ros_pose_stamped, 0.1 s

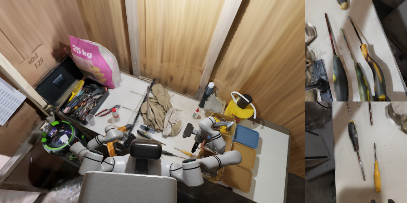R 209 -317 134, -16 5 -99, 91 -37 -17, 27. L 268 115 44, 21 -29 -93, -75 56 -34, 15. Camera -180 -49 1373, 51 3 -86, 8 -100 2
right_pose: {position: {x: 0.2088, y: -0.3173, z: 0.1336}, orientation: {x: -0.825, y: -0.559, z: 0.054, w: 0.067}}
right_gripper: {position: 0.0268}
left_pose: {position: {x: 0.2676, y: 0.1149, z: 0.0440}, orientation: {x: -0.431, y: 0.884, z: -0.177, w: 0.032}}
left_gripper: {position: 0.0148}

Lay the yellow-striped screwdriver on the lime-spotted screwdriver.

right_pose: {position: {x: 0.2087, y: -0.3172, z: 0.1334}, orientation: {x: -0.825, y: -0.559, z: 0.054, w: 0.067}}
right_gripper: {position: 0.0275}
left_pose: {position: {x: 0.2669, y: 0.1130, z: 0.0419}, orientation: {x: -0.431, y: 0.884, z: -0.179, w: 0.030}}
left_gripper: {position: 0.0000}
